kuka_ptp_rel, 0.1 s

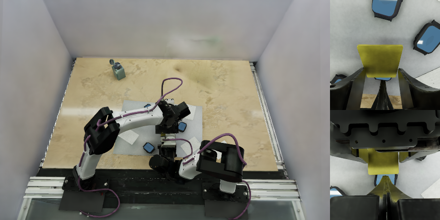R joints 78 103 28 39 71 34, 213 -38 47, 98 7 -21, 7 -100 1, 0. L joints -56 119 93 -53 -19 -59, 257 -32 55, 36 3 -93, 9 -100 0, 53. Camera -156 -34 966, 50 1 -86, 6 -100 2

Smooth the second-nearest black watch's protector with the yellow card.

R: PTP_REL {A1 0.11, A2 0.05, A3 0.02, A4 -0.17, A5 0.09, A6 0.19}
L: PTP_REL {A1 0.02, A2 -0.05, A3 -0.02, A4 0.01, A5 0.01, A6 0.02}
L: GRIP(12.6)
